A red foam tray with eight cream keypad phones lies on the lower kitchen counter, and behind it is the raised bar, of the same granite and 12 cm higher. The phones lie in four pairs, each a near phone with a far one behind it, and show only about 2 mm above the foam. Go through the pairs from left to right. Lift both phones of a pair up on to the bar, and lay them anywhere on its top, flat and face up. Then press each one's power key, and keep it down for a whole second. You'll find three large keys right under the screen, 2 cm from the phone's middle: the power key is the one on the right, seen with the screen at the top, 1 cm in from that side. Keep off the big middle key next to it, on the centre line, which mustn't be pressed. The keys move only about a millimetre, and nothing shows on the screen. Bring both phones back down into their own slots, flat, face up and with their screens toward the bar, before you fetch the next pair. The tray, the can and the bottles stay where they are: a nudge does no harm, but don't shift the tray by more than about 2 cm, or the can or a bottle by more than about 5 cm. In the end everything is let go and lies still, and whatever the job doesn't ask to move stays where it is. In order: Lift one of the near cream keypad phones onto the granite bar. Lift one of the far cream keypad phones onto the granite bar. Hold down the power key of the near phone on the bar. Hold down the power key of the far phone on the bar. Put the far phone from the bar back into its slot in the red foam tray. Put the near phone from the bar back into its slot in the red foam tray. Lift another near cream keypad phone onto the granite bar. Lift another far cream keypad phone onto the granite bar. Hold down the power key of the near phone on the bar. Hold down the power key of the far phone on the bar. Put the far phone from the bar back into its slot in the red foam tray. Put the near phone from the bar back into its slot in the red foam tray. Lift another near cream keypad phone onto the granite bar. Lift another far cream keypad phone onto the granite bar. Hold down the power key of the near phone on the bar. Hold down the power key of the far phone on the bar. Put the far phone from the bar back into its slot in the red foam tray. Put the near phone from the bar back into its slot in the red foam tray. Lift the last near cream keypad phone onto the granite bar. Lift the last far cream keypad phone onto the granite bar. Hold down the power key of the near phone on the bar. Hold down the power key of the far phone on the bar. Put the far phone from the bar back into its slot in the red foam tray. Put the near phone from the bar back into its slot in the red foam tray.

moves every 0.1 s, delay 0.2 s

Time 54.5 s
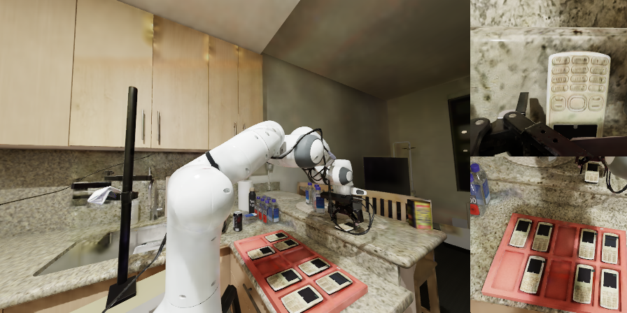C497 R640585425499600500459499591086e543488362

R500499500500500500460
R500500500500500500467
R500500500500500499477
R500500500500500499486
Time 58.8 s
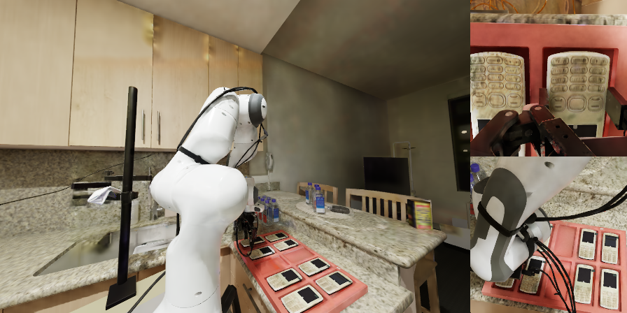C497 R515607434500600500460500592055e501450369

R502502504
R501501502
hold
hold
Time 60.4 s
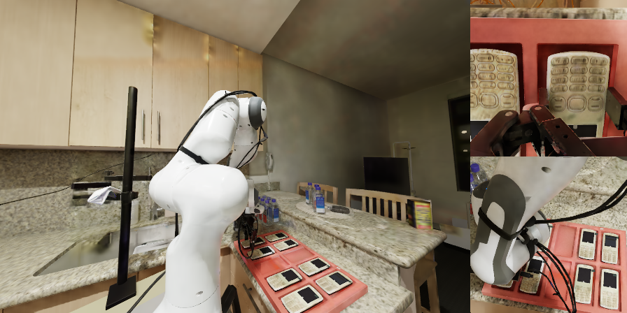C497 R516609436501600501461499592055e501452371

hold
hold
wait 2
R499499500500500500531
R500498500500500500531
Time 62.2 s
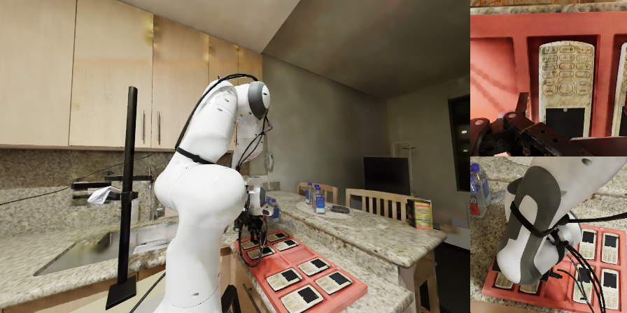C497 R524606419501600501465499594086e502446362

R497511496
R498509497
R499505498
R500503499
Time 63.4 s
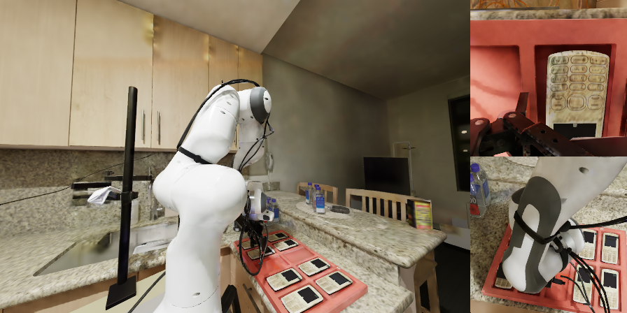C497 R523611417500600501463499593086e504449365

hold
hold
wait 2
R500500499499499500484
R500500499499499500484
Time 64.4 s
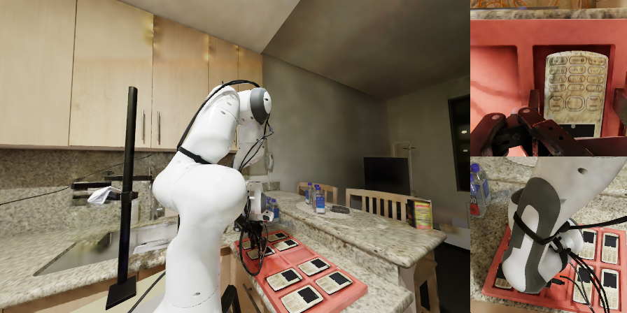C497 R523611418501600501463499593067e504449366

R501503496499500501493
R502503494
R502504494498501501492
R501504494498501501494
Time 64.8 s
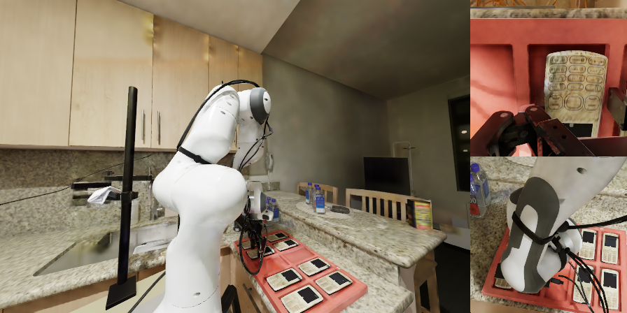C497 R523610419501600502462499593059e504449365

R501504494498501501483
R500505494498501501486
R499493492498501501486
R498482490498501501486
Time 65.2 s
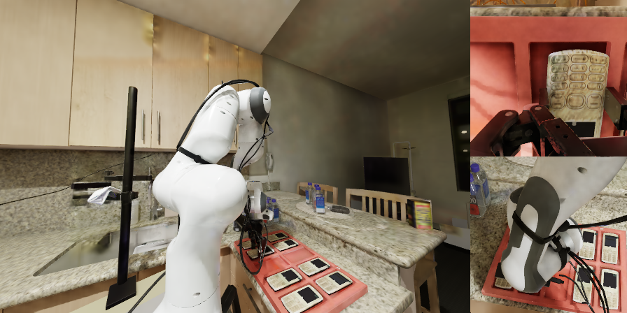C497 R523610419501600502462499593055e504448365

R506459489
R514437489499500501490
R539428492
R558428492
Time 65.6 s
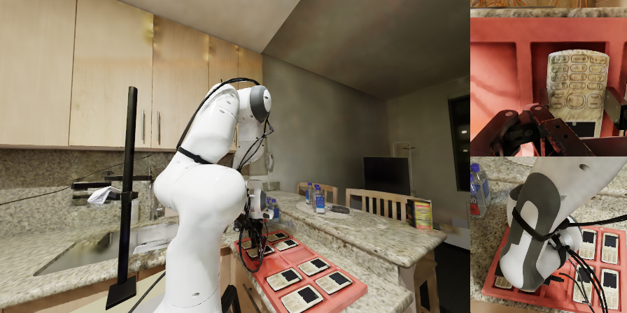C497 R524607419500600501462499593055e503447362

R573440494
R579453499499499501490
R581463504
R582469508
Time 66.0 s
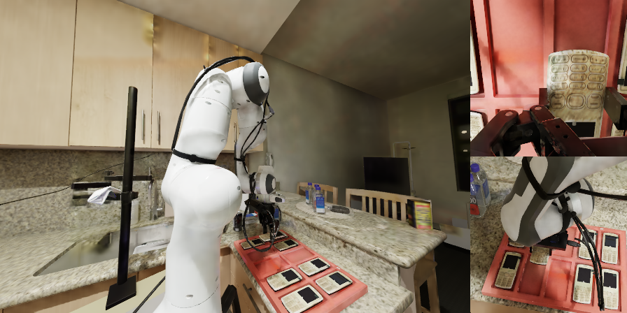C497 R542589418502600501462500592055e500440351

R583474511500499503490
R584478514500499504490
R586483515500499504490
R588487516500499504490
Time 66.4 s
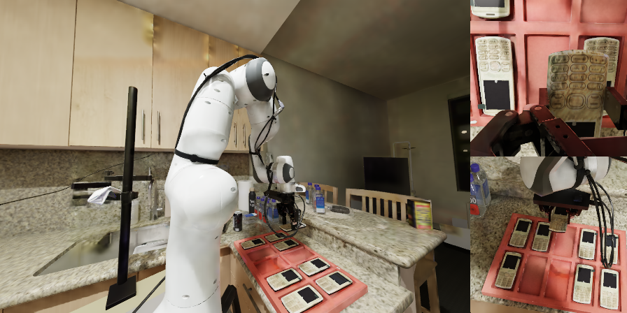C497 R564579418503600500461501592055e503440349

R589492516501499504490
R591496516501499504490
R592500516501499504490
R593502517501499504490
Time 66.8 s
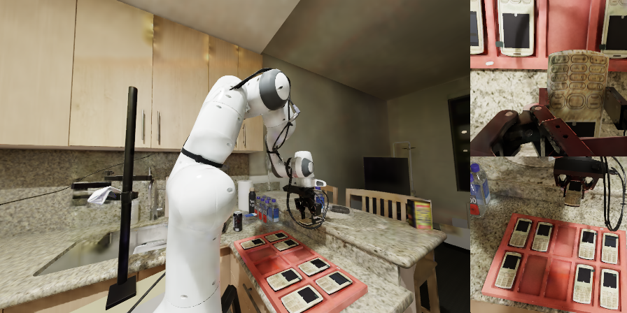C497 R594573421503600500460502592055e516448352

R590505517501499504490
R586506517501498504490
R573511516502499503490
R563514514502499503490
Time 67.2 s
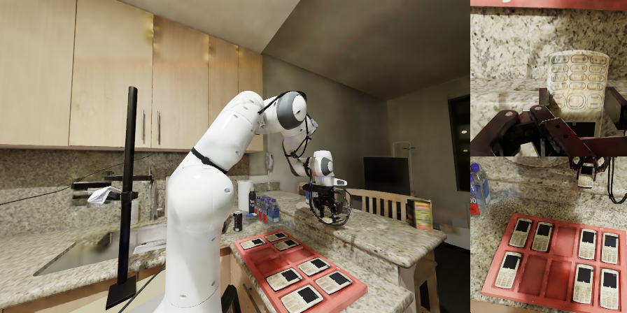C497 R620573423502600499459502591055e530462357

R545518512502499503490
R532520510502499502490
R519518508
R511514506
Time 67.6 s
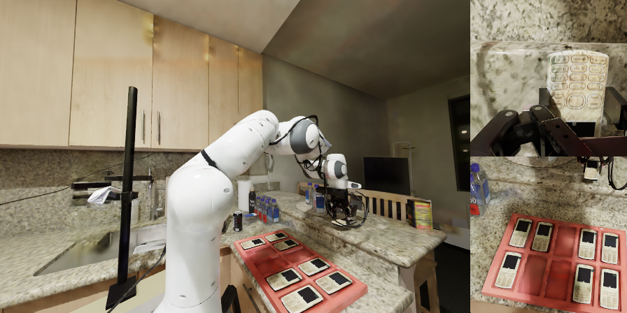C497 R636578425501600499458502591055e540479361

R506508504
R503504504
R502503503
R501504503
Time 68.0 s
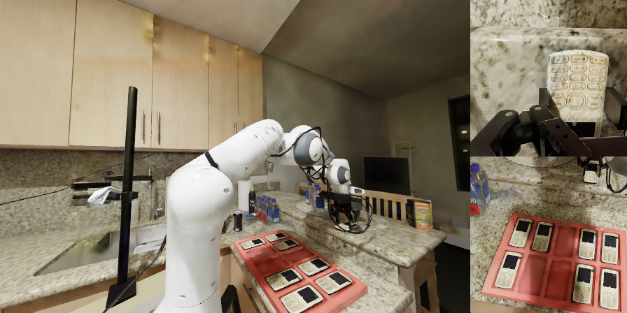C497 R640584426501600499458501591055e543487362

R501504503
R501504503
R501504503
R501504503
R501504503
R501504503
R501504503
R501504503
R501503503501500502531
R500501502501500502531
R500491502501500502531
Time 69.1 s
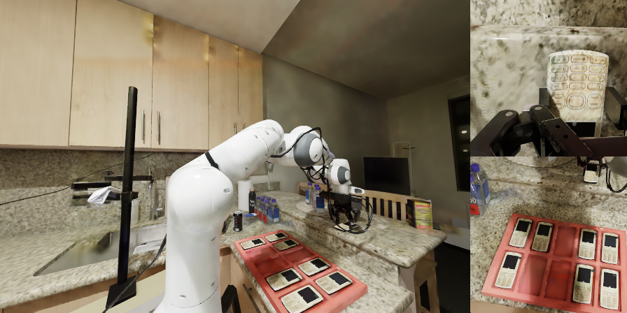C497 R640584426501600499458501591055e543487362

R499479502501500501522
R480469503501500501513
R460463504
R433467503
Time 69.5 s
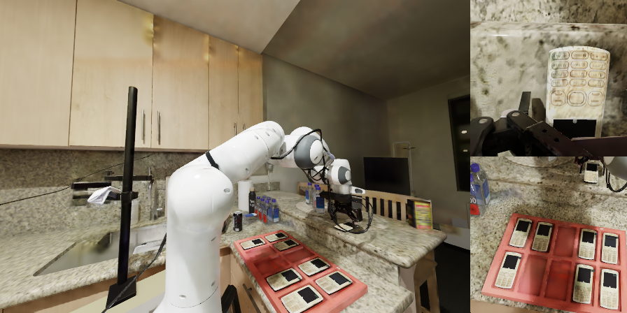C497 R641584426501600500459501591084e542487362

R414473502
R400484498
R392492493
R390500489500503502500
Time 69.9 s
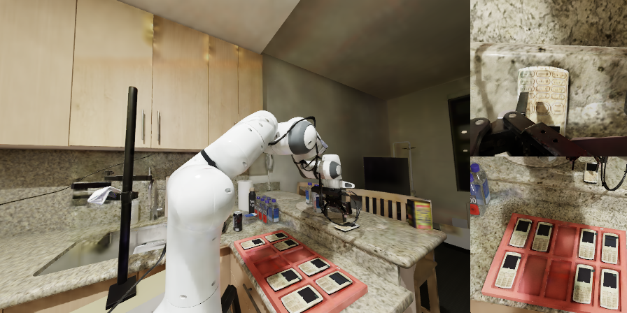C497 R629577431501600500457500590086e537476362

R390506487500503501500
R394512486500503501500
R397517486501503500500
R402524487501503500500
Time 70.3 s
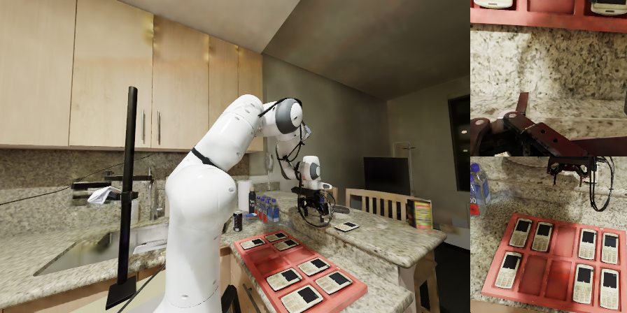C497 R602580434500600500457500590086e526461361

R406528487501503499500
R421533487500503499500
R434536488500503499500
R455534488500503499500
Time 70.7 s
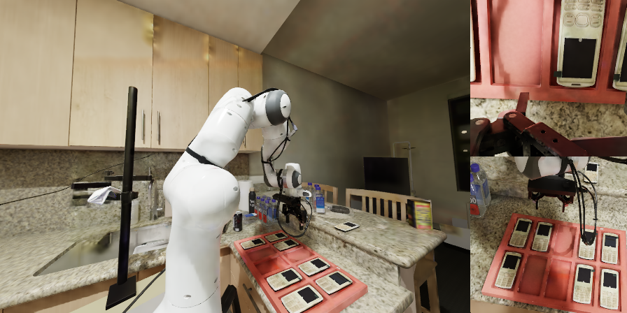C497 R575591435499600500457499590086e518454361

R472533489501503499500
R487529491501503498500
R494526493
R497520494
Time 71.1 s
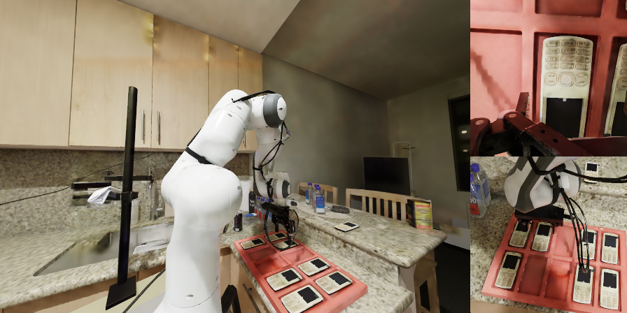C497 R561602434499600500458499591086e516455364

R497515496
R497510497
R498507498
R498504499
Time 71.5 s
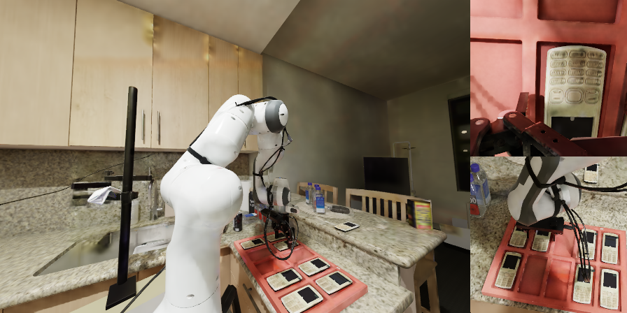C497 R561609432499600500459500591086e519459367

R499503500
hold
hold
hold
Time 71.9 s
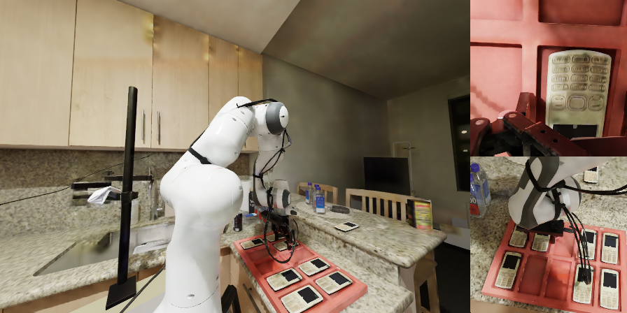C497 R560611432499600500459500591086e519460368

R499498500
R499498499
R499498499
R499498498
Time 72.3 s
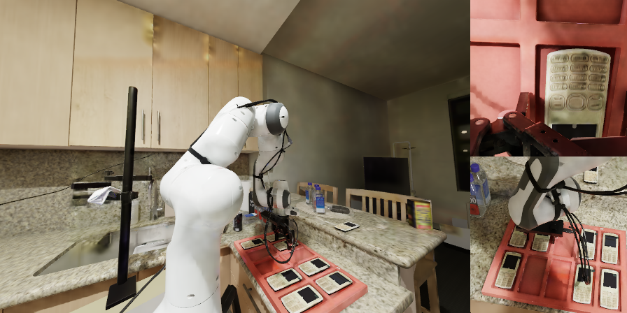C497 R561612432500600501459499591086e519460368

R498498498
R498498498
R498498497
R498498497
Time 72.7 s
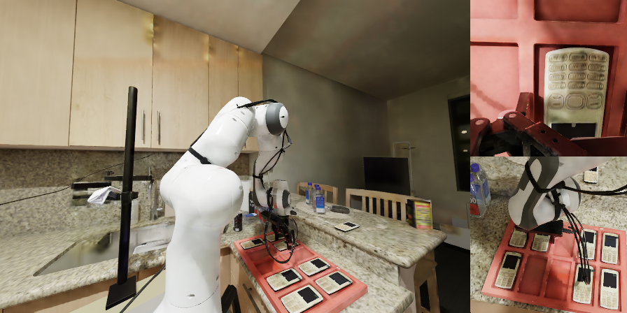C497 R561612433500600501460499592086e519460368

R498498497
R499498498
R499497499
R500497499
R500498499
hold
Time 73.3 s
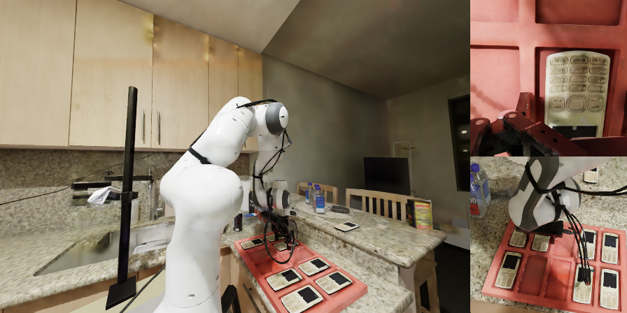C497 R560612432500600501460499592086e519460368

hold
hold
hold
hold
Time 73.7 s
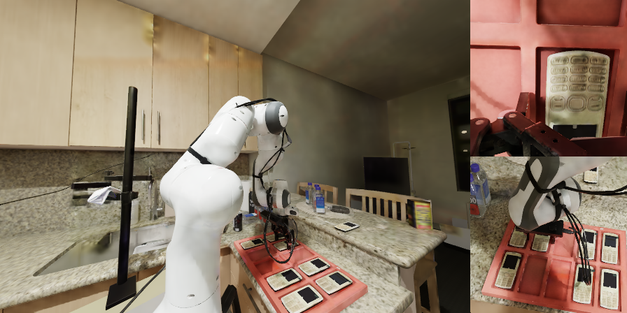C497 R560611432500600501460499592086e519460368

R500500500500499501460
R500500500500499501460
R500501500500499501460
R500501500500499501467
R501503498499500501477
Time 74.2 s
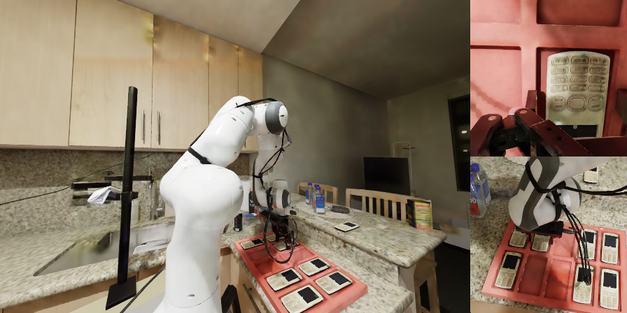C497 R560611432500600501460499592068e519460368

R501505496499500501485
R501504497499500501485
R501504497499500501485
R499494495
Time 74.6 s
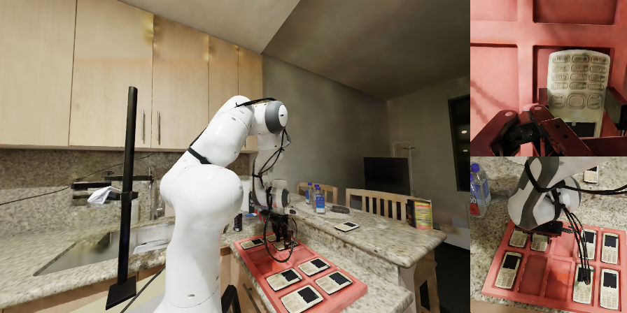C497 R560610433501600501460499592055e518459367

R498483494
R502459491
R505436491
R521420491
R534413490
R549421486
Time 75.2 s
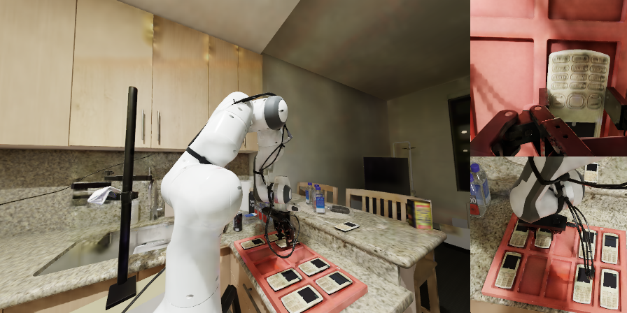C497 R563603430500600499460501592055e517455364

R560432487
R569449488
R575462490502499502490
R580476490502499502490
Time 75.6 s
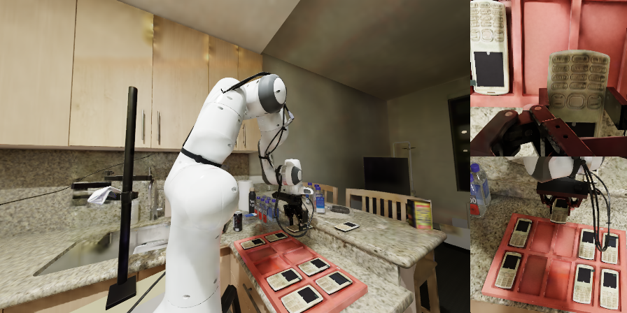C497 R579582423501600499460502592055e513448354

R584487491503499502490
R586496492503499502490
R588501493503499502490
R590503494503499502490
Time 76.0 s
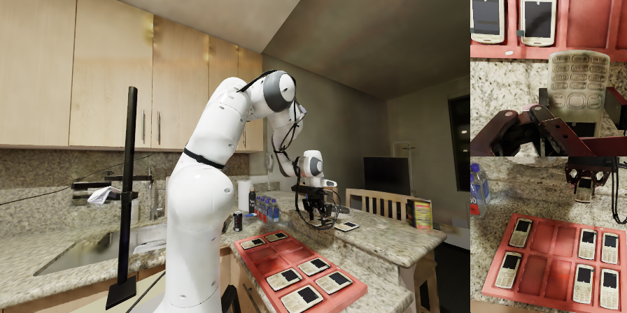C497 R602573414501600498459502591055e520450351

R591503495503499502490
R587504498503499501490
R582505500504499501490
R569510504504499501490
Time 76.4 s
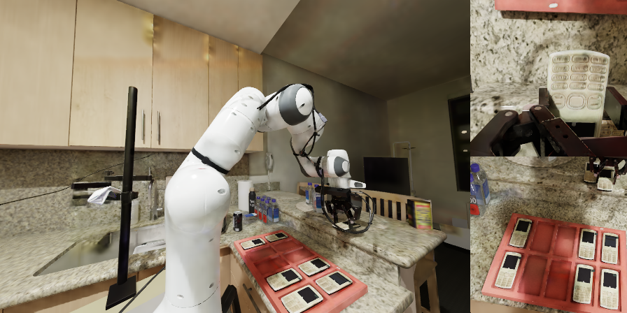C497 R626574405500600497459503591055e532461351

R558513507504499501490
R542517511504500500490
R530519515504500500490
R518517517503500500490
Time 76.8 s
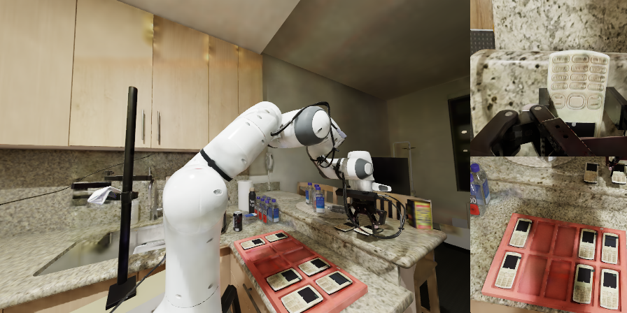C497 R643576400499600497458502591055e541473351

R512514517503500500490
R508509516503500500490
R506505516503499499490
R505503516503499499490
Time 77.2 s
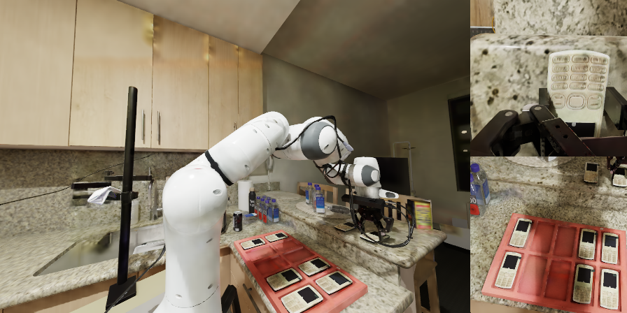C497 R649584400499600498459501591055e546483352

R504504516503499499490
R504504516503500499490
R504504516503500499490
R504504516503500499490
R504504516503500499490
R504504516503500499490
R504504515
R504504515
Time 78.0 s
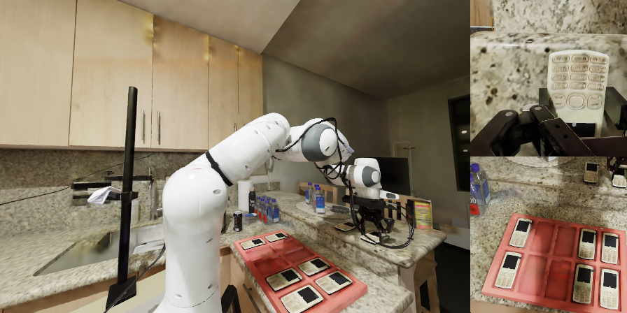C497 R650584400499600498458501591055e546484352

R503504515
R503503512503500499514
R502501507502500499513
R501491505502500499513
